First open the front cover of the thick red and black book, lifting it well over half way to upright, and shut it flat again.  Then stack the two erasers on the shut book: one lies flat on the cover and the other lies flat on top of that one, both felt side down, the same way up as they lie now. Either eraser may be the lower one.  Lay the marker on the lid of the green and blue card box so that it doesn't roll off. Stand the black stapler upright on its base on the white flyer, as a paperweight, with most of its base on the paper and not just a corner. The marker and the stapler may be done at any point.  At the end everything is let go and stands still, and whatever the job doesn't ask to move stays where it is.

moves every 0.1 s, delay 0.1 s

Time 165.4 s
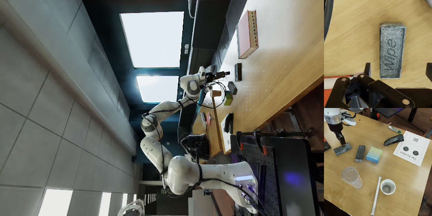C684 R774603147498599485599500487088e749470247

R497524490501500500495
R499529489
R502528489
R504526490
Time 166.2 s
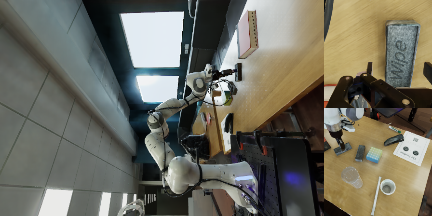C684 R771614144496599486599502486082e750479242

R505514495
R505513495
R505513495
R505512495
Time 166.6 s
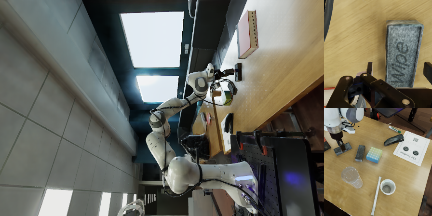C684 R771617143496599486599502486082e750481241

R505509495
R505507495
R505505496
R505504496
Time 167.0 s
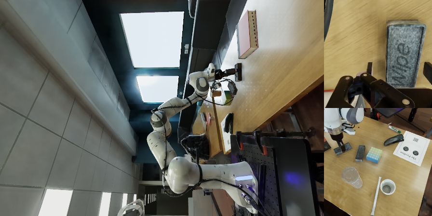C684 R771619143496599487599502486082e750483240

R505503497
R505503497
R504503497
R502503498
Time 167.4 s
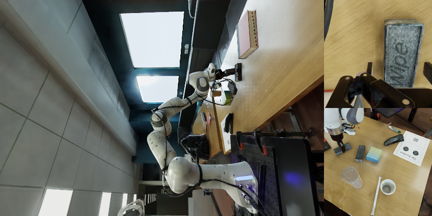C684 R772620143497599486599501486082e750483240

R501502499
hold
hold
hold
